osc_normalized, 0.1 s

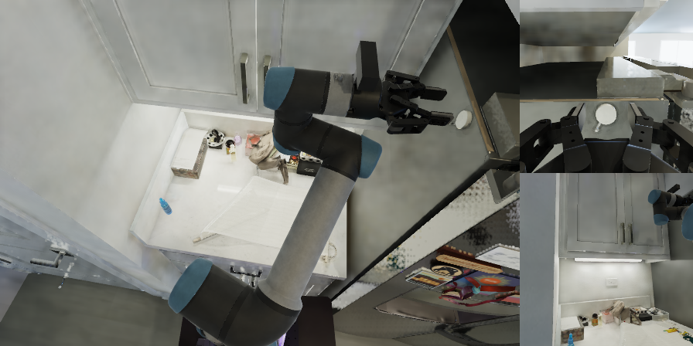R 397 -254 809, 0 -100 0, -100 0 0, 50. Camera -6 -2 1159, 53 8 -84, 15 -99 0

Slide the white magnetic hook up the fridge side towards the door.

[0.001, 0.004, 0.002, 0.000, 0.000, 0.000, -0.18]
